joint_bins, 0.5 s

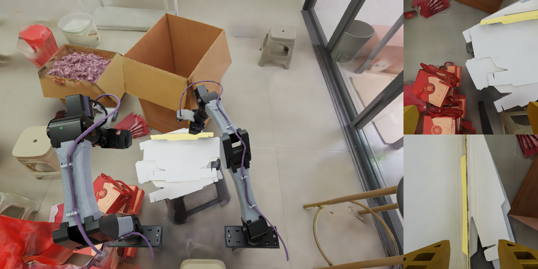R joints 21 144 135 -69 -27 -70, 471 26 585, 2 50 -87, 100 5 4, 37. L joints 14 77 98 -85 8 16, 269 274 808, 45 -3 -89, -7 -100 0, 92. Camera -113 -43 1435, 54 1 -84, 1 -100 -1

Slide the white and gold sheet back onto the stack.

127 136 142 121 126 127 104 128 128 128 128 128 128 255
